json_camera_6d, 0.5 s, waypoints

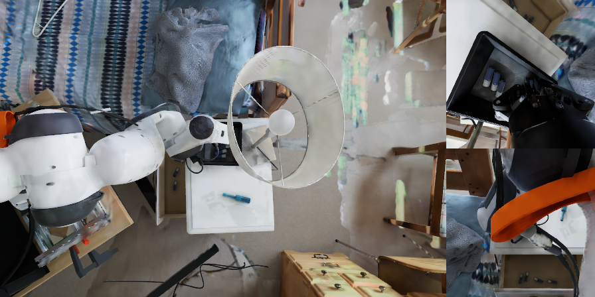R -53 -64 1143, 3 -1 100, -55 -83 1, 19. Camera 1230, 0 -11 -99
{"arm": {"position": [-0.053, -0.064, 1.143], "rotation": [-0.832, 0.554, 0.026, -0.554, -0.832, 0.008], "gripper": 0.019}}

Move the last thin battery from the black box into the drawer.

{"arm": {"position": [-0.054, -0.063, 1.141], "rotation": [-0.836, 0.547, 0.034, -0.547, -0.837, 0.002], "gripper": 0.000}}
